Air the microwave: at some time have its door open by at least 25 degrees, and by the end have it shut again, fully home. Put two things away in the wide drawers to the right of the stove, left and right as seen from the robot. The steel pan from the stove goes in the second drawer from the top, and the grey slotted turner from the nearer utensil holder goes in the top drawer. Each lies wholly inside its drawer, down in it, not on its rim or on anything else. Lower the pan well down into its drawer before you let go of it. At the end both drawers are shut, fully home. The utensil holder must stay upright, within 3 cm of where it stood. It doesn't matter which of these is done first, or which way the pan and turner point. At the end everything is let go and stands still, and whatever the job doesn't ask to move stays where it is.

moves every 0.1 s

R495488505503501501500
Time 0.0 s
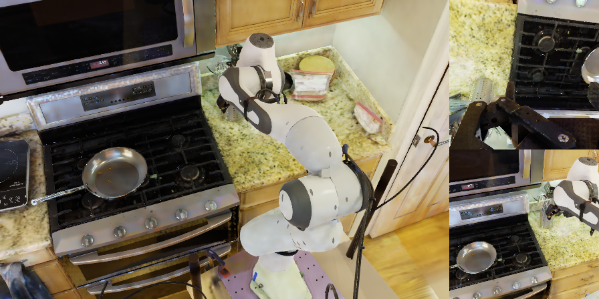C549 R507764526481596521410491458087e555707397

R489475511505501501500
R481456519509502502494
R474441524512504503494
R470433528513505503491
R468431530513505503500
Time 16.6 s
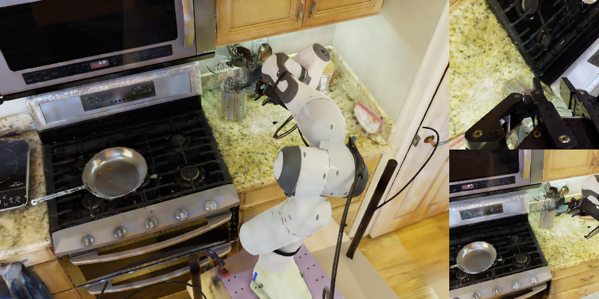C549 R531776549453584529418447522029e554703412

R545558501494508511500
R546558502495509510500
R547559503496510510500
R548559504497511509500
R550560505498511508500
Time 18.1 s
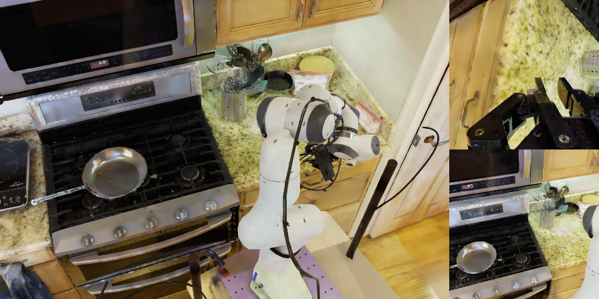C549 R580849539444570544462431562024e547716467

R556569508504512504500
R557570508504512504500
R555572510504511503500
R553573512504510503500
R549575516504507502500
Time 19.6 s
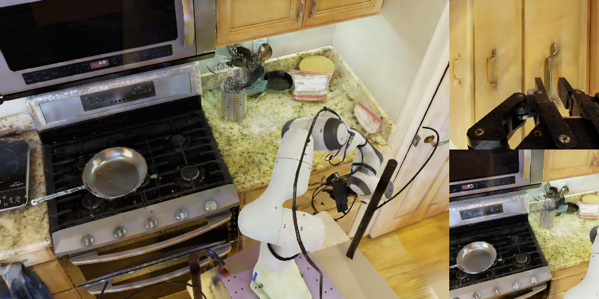C549 R609901542448567553479430568024e571762495

R509502511506501500500
R508503508505501500500
R506503504503500500500
R503503501
hold
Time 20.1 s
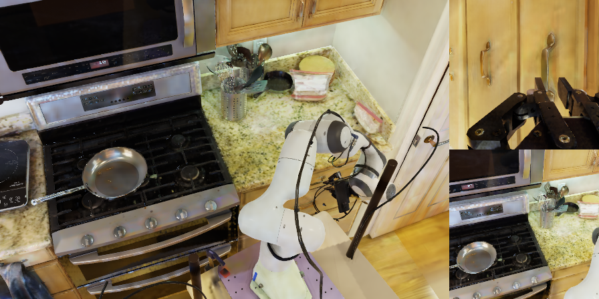C549 R612902544449564557480427565024e573764494

R498500501
R498499501
R498499500
hold
hold
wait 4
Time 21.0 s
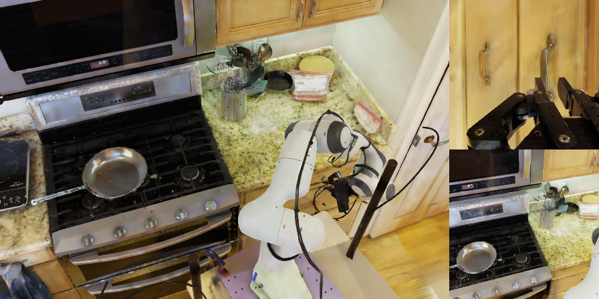C549 R611902545448564557479426564024e573764494

hold
R500499498
R501499498
R501499498
R494507505
R487515512
R483521518
R482526520
R485527520
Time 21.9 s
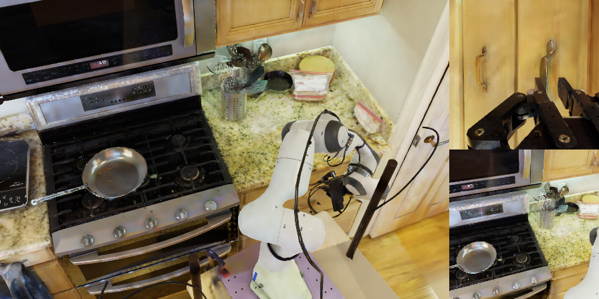C549 R607905547448564556479427565024e571765495

R489526520
R493524520
R494523520
R498519516
R501515512
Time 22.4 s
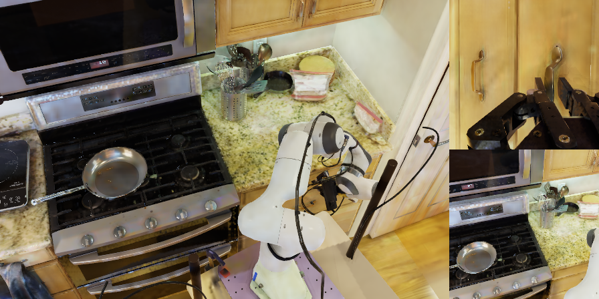C549 R601910552448565556478427564024e569769497

R503511509500502500475
R504508508500502500475
R504507508500502500477
R503508505500501500487
R503508505500501500488
R503508505500501500488
R503508505
R503508505
R503508505
R503508505
R505508500
R506508494
R510508484
R513508474
R517508459
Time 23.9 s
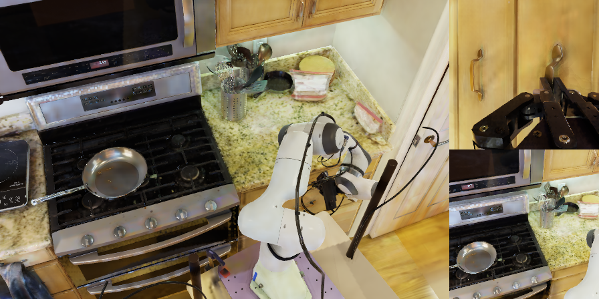C549 R601911553448564556478426564011e569770497

R521508444
R525508432
R527508424
R528508420
R528508421497501498490
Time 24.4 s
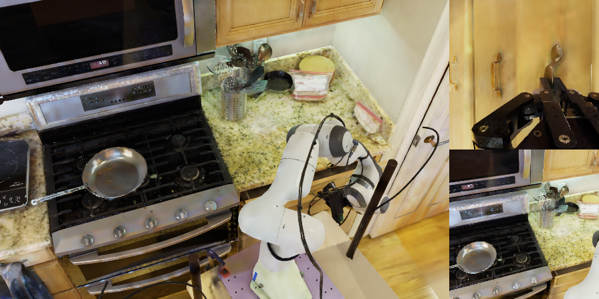C549 R607911536447562558480425563012e576769494

R527508425497501498490
R526508430497501498490
R523508440498500498490
R520508448498500497490
R518508457498500497490
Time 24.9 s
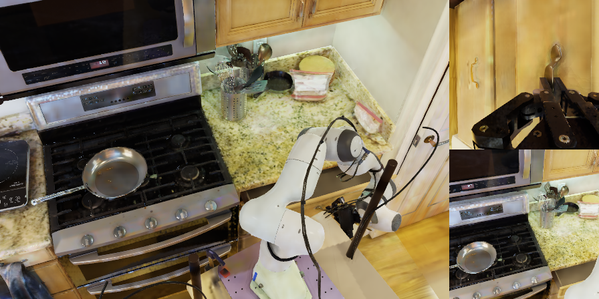C549 R613911517447562558481425564012e583769490

R516508463498500497490
R513508472498500498490
R511508478
R510508483498499498514
R509508485498499498509
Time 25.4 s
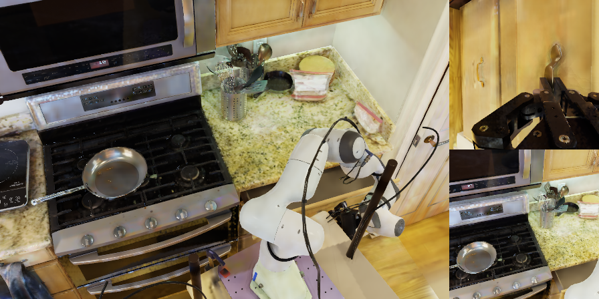C549 R614911513448563558481425564012e585768488

R509508485498499498509
R508505488
R507504489
R506505489
R506505490
R506505490
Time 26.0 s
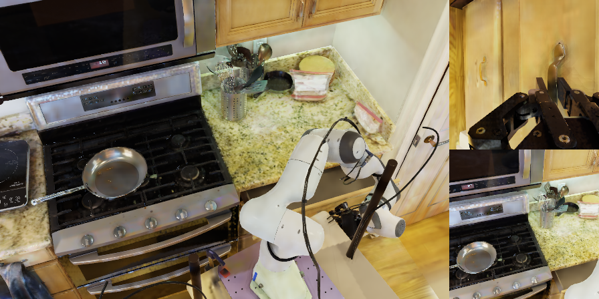C549 R615912512448564557481426565021e585769488

R506505490
R506505491
R506505492
R505505492
R505505493
R505505493
R505505493
R505505493
R505505493
R505505493
R505505493
R505505493
R505505493
R505505493
R505505493
R505505493
R505505493
R512493485500499498500
R519481478500499497500
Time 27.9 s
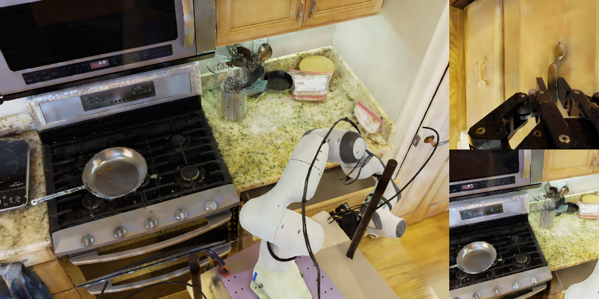C549 R615912511448564557480426565021e585769488

R520457481501497492500
R517435488501496487500
R500420507504496486500
R480411526506497487500
R456419545508497491500
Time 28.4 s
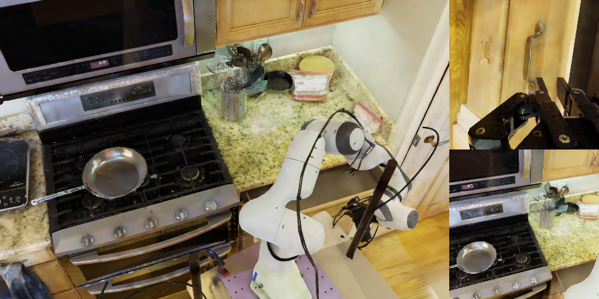C549 R626897508457570556468430564020e582756487

R441430553510498494500
R435440557511499496500
R436447557512500497500
R438449557512501497500
R440449557513501498500
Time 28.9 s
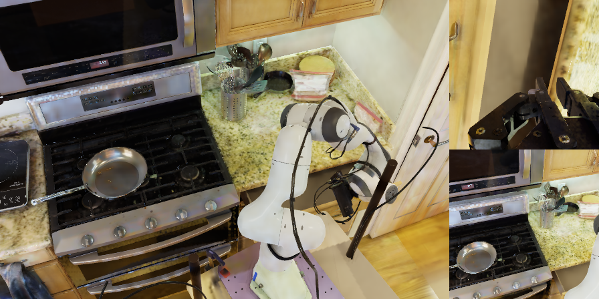C549 R608877531460567563462426555020e564736484

R441448557513501498500
R441447556513501498500
R442447555513501498505
R441447555513500498505
R441448554513500498505
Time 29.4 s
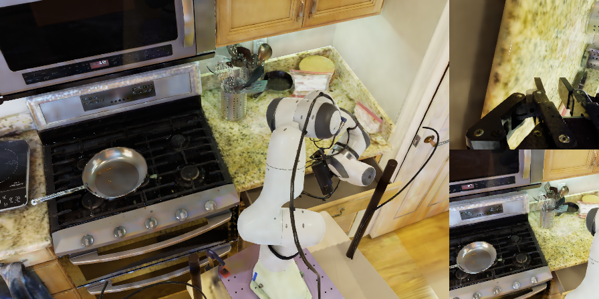C549 R593864551462560571460421546025e555727479

R442449553513500498500
R443450552512500498500
R443450552512500498500
R445450553512500497500
R446450555512500497500
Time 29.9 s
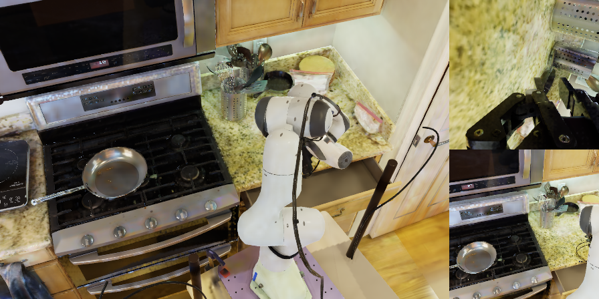C549 R575850571464550579459416535026e546721474

R447451556512500497500
R447452556511500497500
R448454556511500497500
R448454556511500497500
R452457553511499497505
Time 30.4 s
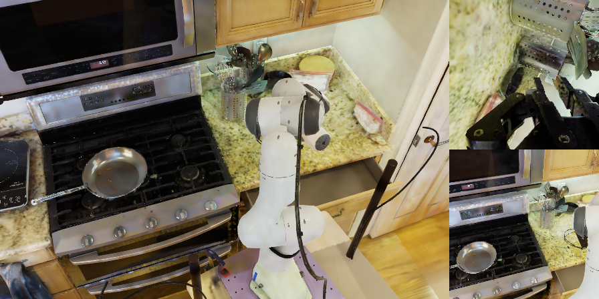C549 R559835593466541585456413524026e540719473

R455460549510499497505
R464469539508500497500
R470476532506500498500
R479487520504500498500
R485493512
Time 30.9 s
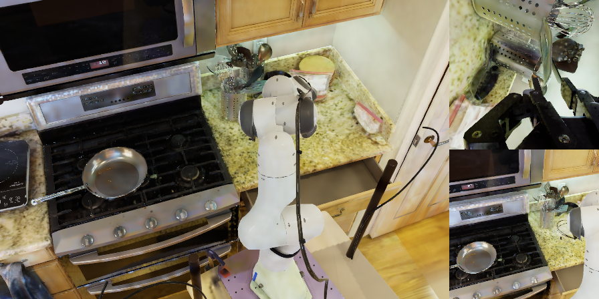C549 R547823606467533588455412516031e536720474

R489497506
R490497504
R490496503
R490496503
R490496502
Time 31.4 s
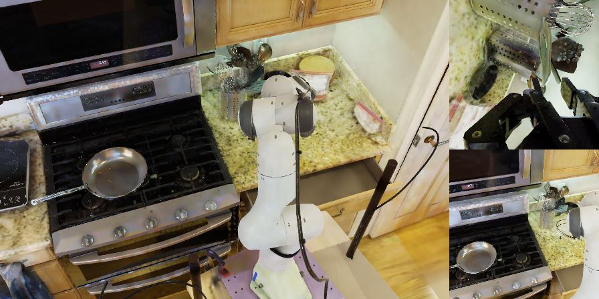C549 R546823608467533589454413515031e535720474

R492497501
R495498500
R499498499
R501498499
R502498499
R502498499
R502498499
R502498499
R502498499
R502498499
R501498499
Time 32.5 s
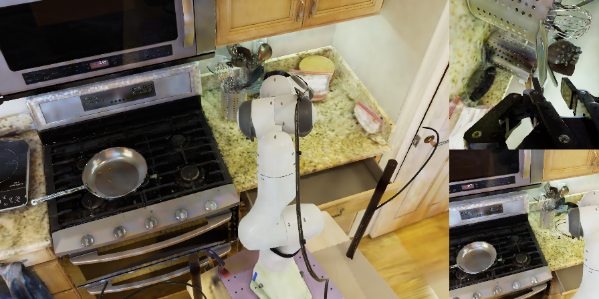C549 R544823608467533589453413515031e535720474

R501499499
hold
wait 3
R496504509
R492507519
R489510527
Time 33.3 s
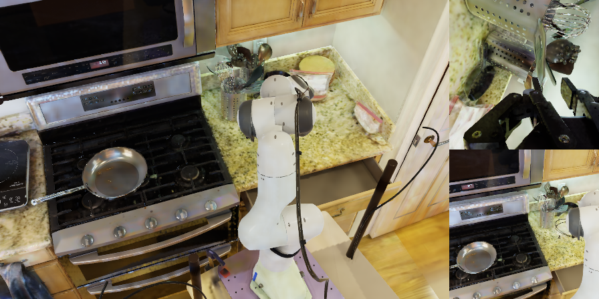C549 R544822609467532589453413514031e534721474

R487514534
R487518535
R488519534
R489519533
R490518531
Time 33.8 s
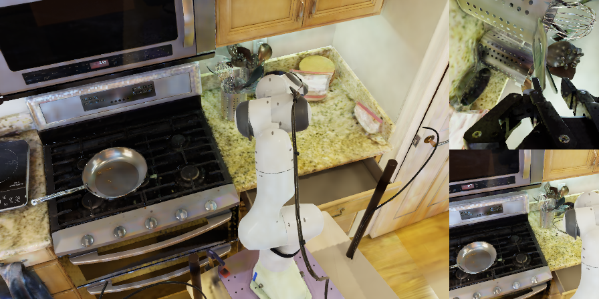C549 R541824617467531589452413513031e533725479

R490517530
R490517529
R491515523
R493513517
R494511512498501502468
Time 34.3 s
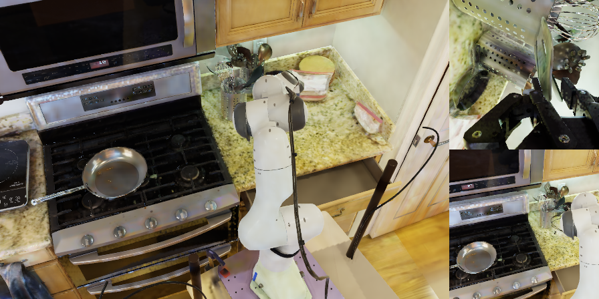C549 R539827623467532589452413513030e532730484

R495509509498501502468
R495508508498500502470
R495508508498500502480
R495508507498500502489
R496507505
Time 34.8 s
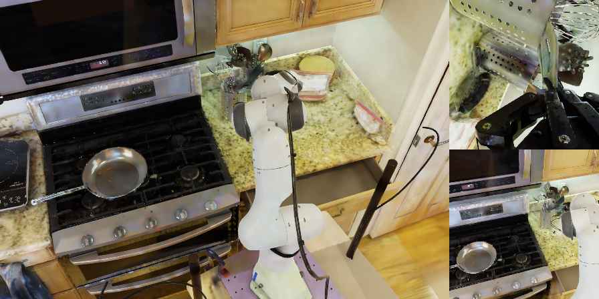C549 R538828625467532589454413515003e531732485

R498504503
R500503500
R501502499
R501502498
R501502498
R501502498
R501491494
R502480490
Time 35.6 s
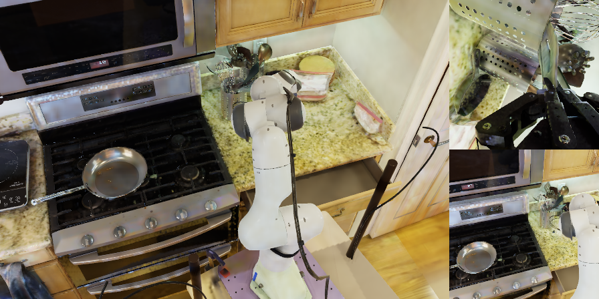C549 R538828626467532589454412515003e531732485

R502469487
R502458484
R500448482
R498443480
R499431480
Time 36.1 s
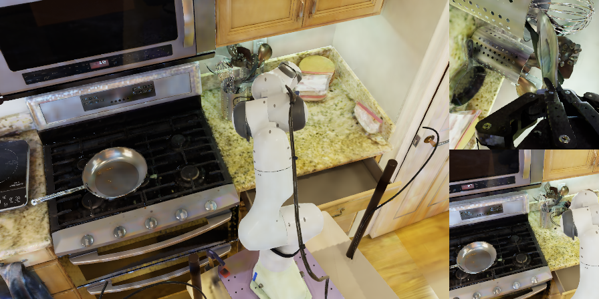C549 R539817625468534588452414516003e531727480

R499422481
R500413482
R500409482502499502496
R504414473502499503496
R509422464501499503496
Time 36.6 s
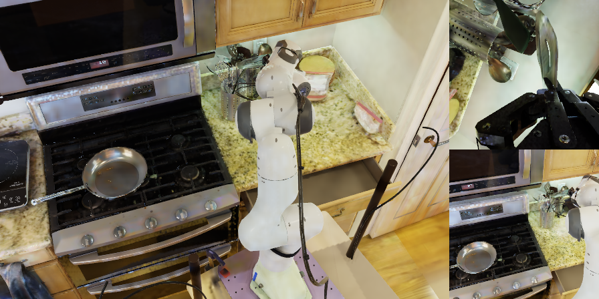C549 R542789623469534589452414516003e534717469

R516446449501499503496
R521467438501498503496
R518485439500498503496
R512492444500497503496
R501493459501496503496
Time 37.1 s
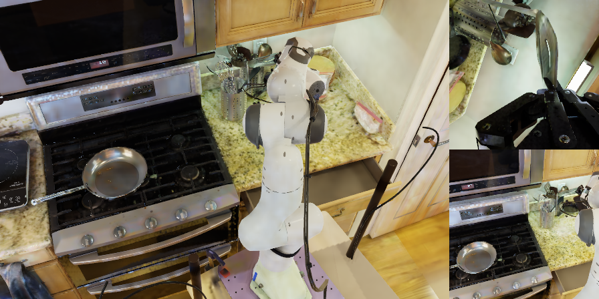C549 R552779610472535589452414519003e538709456

R494492471502495503496
R491492480503495503496
R490492485503495502496
R491492487503495502496
R491491488504495502496
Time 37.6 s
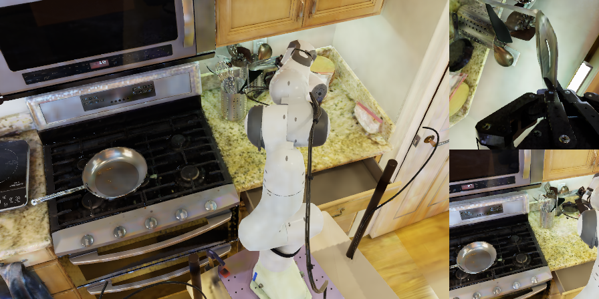C549 R552779606470535589453414519003e539707452

R493491489503496502496
R496493491503497501496
R498495494
R499498498
hold
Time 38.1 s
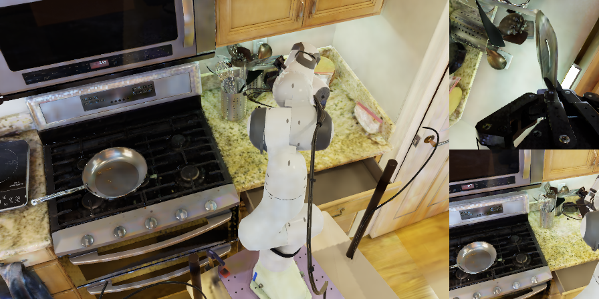C549 R550777603466532589454412514003e540706448

R500502503
R500503504
R500503504
R500502504
R501502504
R502502504
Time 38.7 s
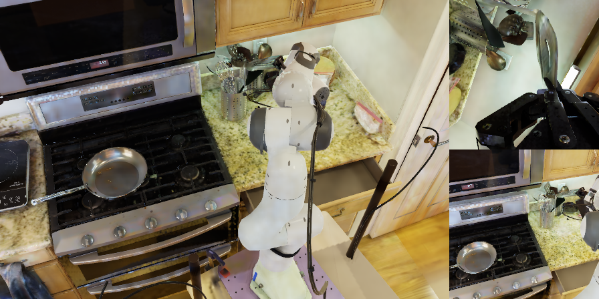C549 R550777603466532588454412514003e540706448

R502502503
R502501503
R501500503
R501498503
R501498503
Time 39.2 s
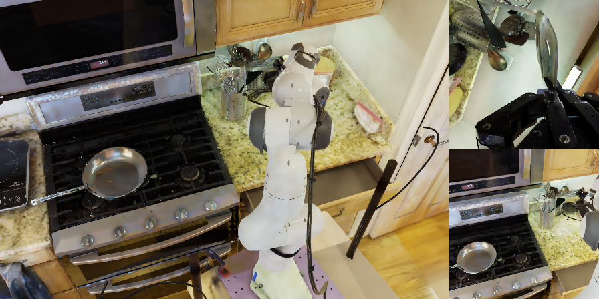C549 R550778603466532588454413514003e540706449

R501498503
R501499502
hold
hold
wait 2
R511509492495502503496
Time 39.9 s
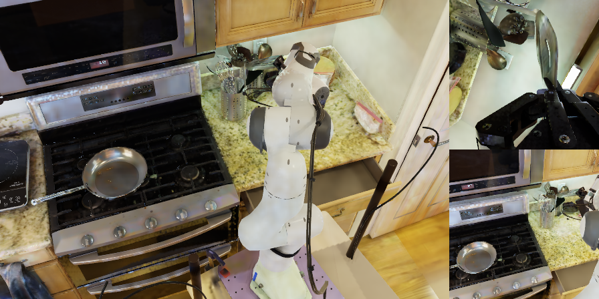C549 R551778604467532589454412514003e540706449

R522518484491503506496
R536531473485504510496
R545541462480504513496
R549545455477504516496
R549547452477504518496
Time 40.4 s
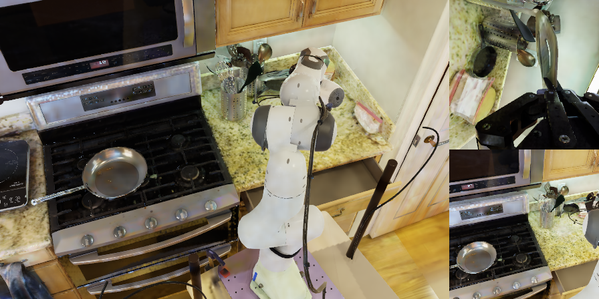C549 R564787597469543585463412531003e542706450

R548547451476504519496
R546548452476504519496
R543549452475504519496
R540551453475504519496
R536553453474504519496
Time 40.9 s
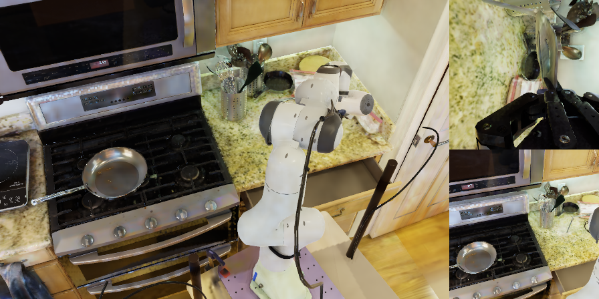C549 R586805580463560571484420558003e548708453

R534554454474504518496
R531555456473504517496
R530556458473504516496
R526558458472503516496
R524560458471503516496
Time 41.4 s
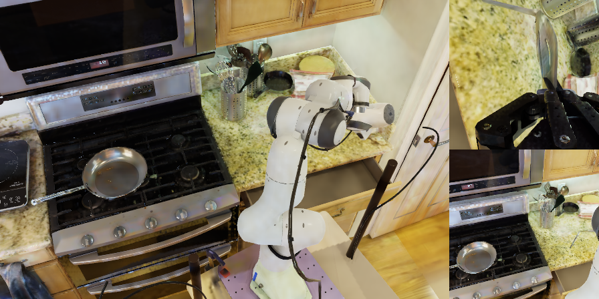C549 R598823566455569556500437578003e553713462

R520562457471502515496
R518563457470502515496
R515564456470502514496
R514564456470501514496
R514563455470501514496
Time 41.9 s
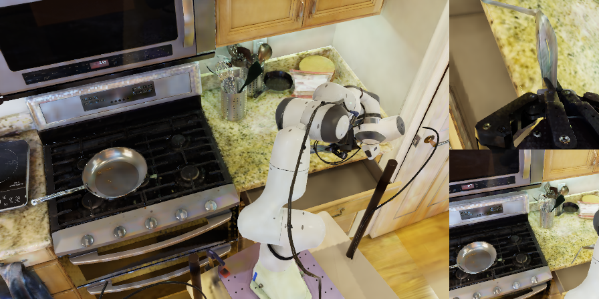C549 R605847551445576535510465593003e560725476

R515562455469501514496
R514563456470501514496
R514565458470502514496
R510569470474502511496
R506572480478502509496
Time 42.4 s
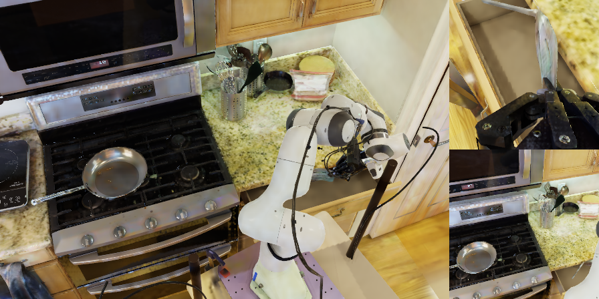C549 R610875536434574513516498599003e572747488

R500572496485503505496
R495571508491503502496
R495561517495504499496
R496553521497504497496
R499538519497504498496
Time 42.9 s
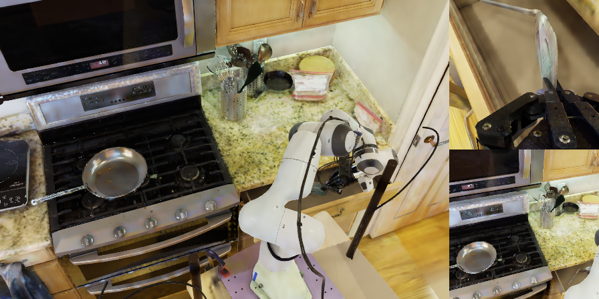C549 R607901539433573510519504598003e577766493

R501527516497503498496
R503519514497503499496
R504516513497503499496
R503516513497503500496
R502516512497502500496
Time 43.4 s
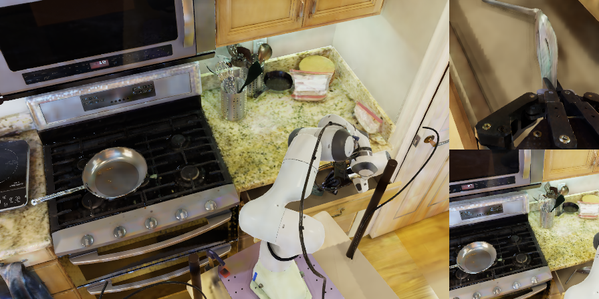C549 R606909544433574511519503598003e577774494

R503513508497502499496
R504509505496502499496
R505505502496502499524
R505503501496502499524
R504502500496502499523
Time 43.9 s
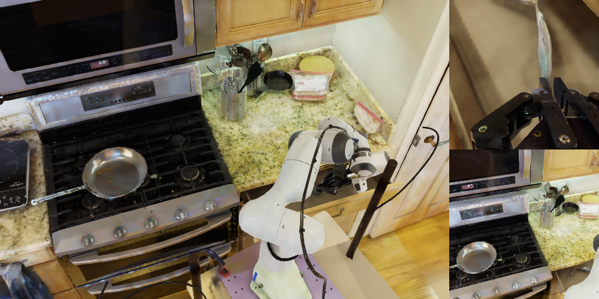C549 R606911546433574511520503598018e578777494

R504501499496502499514
R503500499497502499506
R502499498
R501499497
R500499497
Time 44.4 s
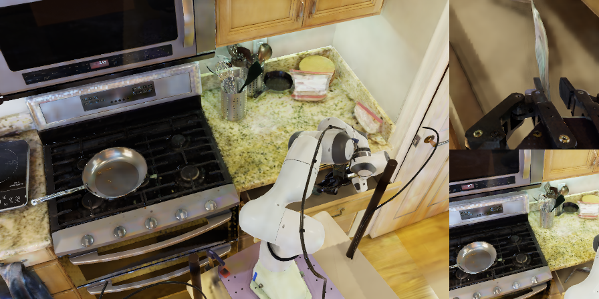C549 R606912546434574511522505597028e578777494

R500499497
R500499497
R500499498
hold
hold
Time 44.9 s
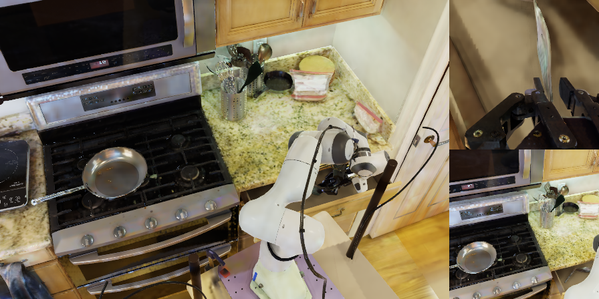C549 R607912546434575510522506597028e578777494

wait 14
R505485498
R511470497
R524454488502499497492
R534442478504499494492
R541441465507499490481
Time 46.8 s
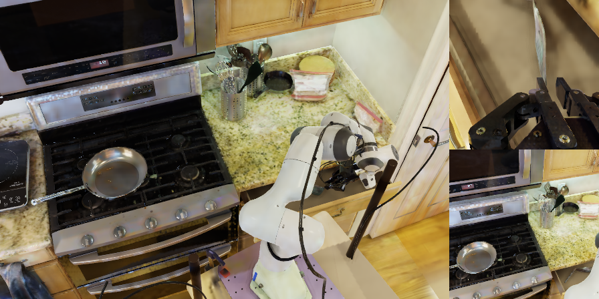C549 R615901543438578511521503598019e579769492

R544444456510498487487
R544463447511499486482
R542479442510500486491
R536506441508503489493
R533526444506506491500
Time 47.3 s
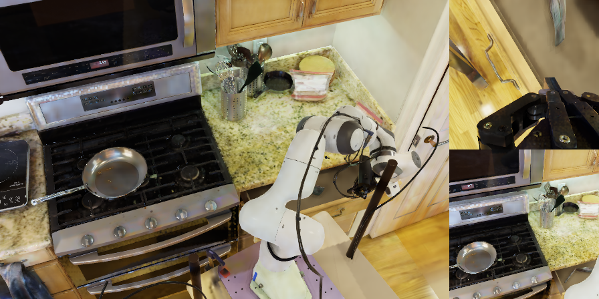C549 R634891524452585519523491597000e580754487

R522540465505505494500
R513548485504503496500
R505543506503501497500
R502536517502500498500
R503524524502499498500
